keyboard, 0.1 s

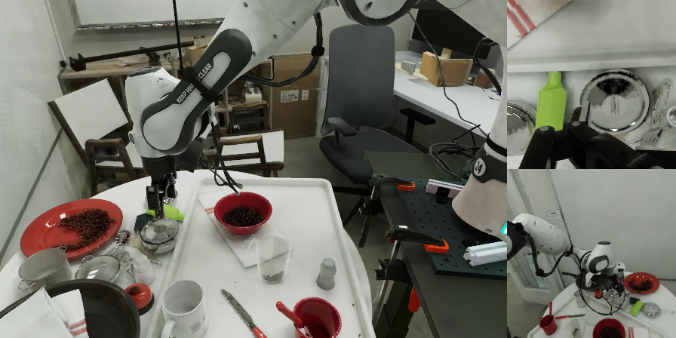R -219 510 642, 0 100 -2, -8 -2 -100, 83. Camera 638, 0 52 85, 100 0 0

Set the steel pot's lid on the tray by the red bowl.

> a2 f3 w1
